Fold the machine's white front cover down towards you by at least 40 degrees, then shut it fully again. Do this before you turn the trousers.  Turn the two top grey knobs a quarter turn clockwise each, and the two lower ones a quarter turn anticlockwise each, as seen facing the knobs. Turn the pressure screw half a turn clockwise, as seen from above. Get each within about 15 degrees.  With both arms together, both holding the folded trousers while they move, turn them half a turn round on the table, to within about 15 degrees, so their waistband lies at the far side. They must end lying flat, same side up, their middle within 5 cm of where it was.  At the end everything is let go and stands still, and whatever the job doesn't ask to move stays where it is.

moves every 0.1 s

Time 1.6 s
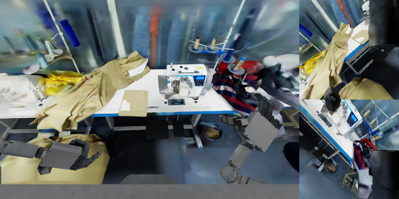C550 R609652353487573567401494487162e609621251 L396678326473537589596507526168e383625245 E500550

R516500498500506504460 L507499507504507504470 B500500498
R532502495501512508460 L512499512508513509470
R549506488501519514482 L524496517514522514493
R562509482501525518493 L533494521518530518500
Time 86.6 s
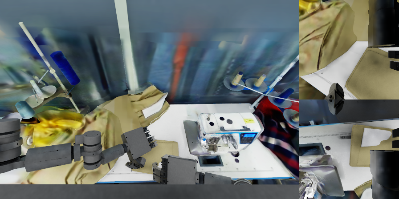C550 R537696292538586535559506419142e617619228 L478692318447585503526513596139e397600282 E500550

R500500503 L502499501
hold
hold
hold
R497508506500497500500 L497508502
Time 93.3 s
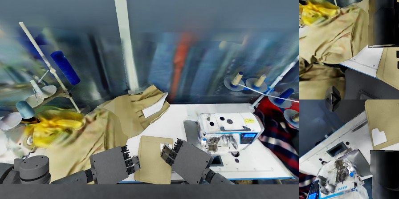C550 R545673294551585512512506401162e584606195 L455674287447585508534513593163e367596277 E500550

hold
hold
hold
hold
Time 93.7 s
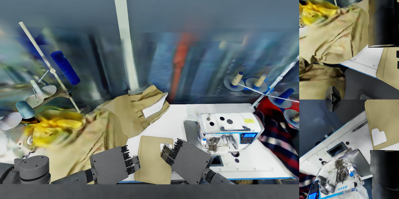C550 R545673294551585512512506401162e584606195 L455674287447585508534513593163e367596277 E500550

done
